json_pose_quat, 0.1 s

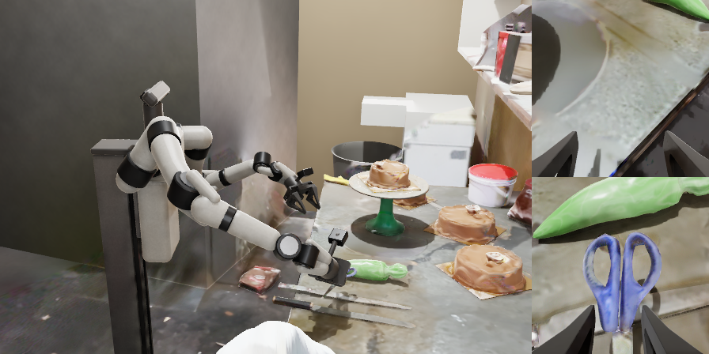R 589 -292 76, 36 68 -64, 89 -46 1, 32. L 521 145 89, 54 -67 -51, -78 -62 -2, 59. Base. Camera 472 -1686 871, -5 94 -34, 100 6 0
{"right": {"position": [0.589, -0.292, 0.076], "rotation": [0.218, -0.774, -0.472, -0.363], "gripper": 0.032}, "left": {"position": [0.521, 0.145, 0.089], "rotation": [0.206, 0.781, -0.382, 0.449], "gripper": 0.059}, "base": [0.000, 0.000, 0.000]}

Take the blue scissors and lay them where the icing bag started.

{"right": {"position": [0.593, -0.338, 0.074], "rotation": [0.181, -0.818, -0.389, -0.384], "gripper": 0.021}, "left": {"position": [0.511, 0.161, 0.082], "rotation": [0.188, 0.800, -0.339, 0.458], "gripper": 0.060}}
